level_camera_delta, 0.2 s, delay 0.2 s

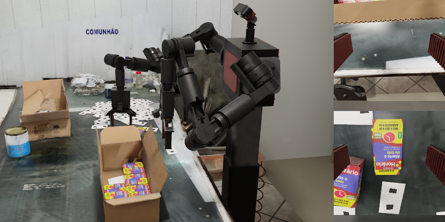R -237 789 1885, -1 100 -1, -100 -1 7, 86. L -1 608 1309, -1 100 -1, -12 1 99, 86. Camera 862, 0 34 94, 100 0 0

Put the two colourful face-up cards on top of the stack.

R502564501500499500500 L500500500
